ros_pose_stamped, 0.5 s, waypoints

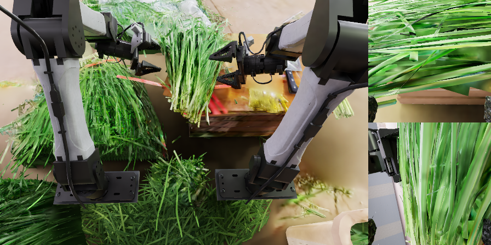R 353 -130 359, 23 89 -39, -14 -36 -92, 94. L 438 68 317, 7 -92 -40, -99 -3 -9, 93. Camera -83 -3 859, 44 -3 -90, -2 -100 2
right_pose: {position: {x: 0.3534, y: -0.1297, z: 0.3592}, orientation: {x: -0.824, y: 0.123, z: -0.057, w: 0.551}}
right_gripper: {position: 0.0940}
left_pose: {position: {x: 0.4383, y: 0.0677, z: 0.3166}, orientation: {x: 0.583, y: -0.599, z: 0.422, w: 0.353}}
left_gripper: {position: 0.0935}

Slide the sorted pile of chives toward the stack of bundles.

right_pose: {position: {x: 0.3622, y: -0.1241, z: 0.3676}, orientation: {x: -0.797, y: 0.109, z: -0.075, w: 0.589}}
left_pose: {position: {x: 0.4171, y: 0.0622, z: 0.3156}, orientation: {x: 0.594, y: -0.573, z: 0.395, w: 0.403}}
left_gripper: {position: 0.0940}
